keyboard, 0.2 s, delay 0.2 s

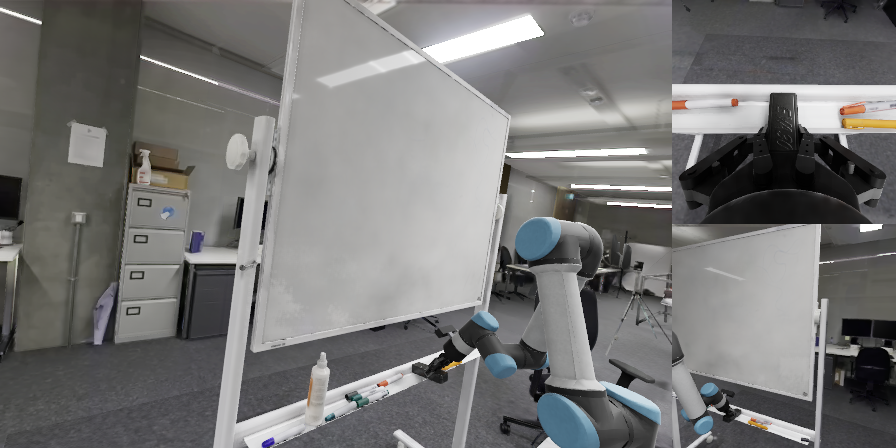R 437 541 1152, -35 84 40, 75 0 66, 42. Camera 568, 1 6 100, 99 -15 0

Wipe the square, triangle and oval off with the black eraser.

> a6 r29 s18 z30
